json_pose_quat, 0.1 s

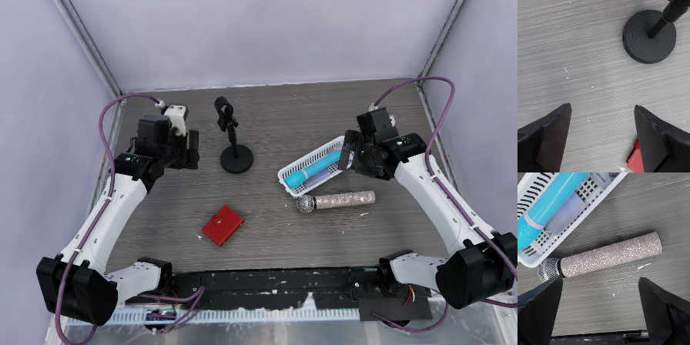R 264 -229 172, 53 1 -85, -21 -97 -14, 73. L 313 231 202, 74 -15 -65, -19 -98 1, 63. Camera -196 -2 953, 51 4 -86, -1 -100 -5
{"right": {"position": [0.264, -0.229, 0.172], "rotation": [0.041, -0.954, 0.122, -0.271], "gripper": 0.073}, "left": {"position": [0.313, 0.231, 0.202], "rotation": [0.043, 0.905, -0.086, 0.414], "gripper": 0.063}}

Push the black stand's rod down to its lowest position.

{"done": true}
